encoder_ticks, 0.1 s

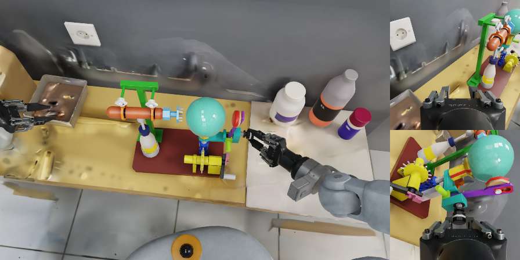R joints -102 -2 16 119 -2 0 27, 445 -256 176, 83 44 -33, 44 -16 88, 26. L joints -8 -29 47 -61 -51 7 71, 602 295 255, 28 -77 -57, -94 -34 0, 40. Camera 84 -4 991, 45 -10 -89, -23 -97 0
892,2025,2229,3402,2024,2046,2355,26,1951,1722,2577,1350,1469,2123,2859,40

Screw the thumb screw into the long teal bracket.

895,1902,2230,3415,2179,2098,2329,0,1951,1722,2577,1350,1469,2123,2859,40
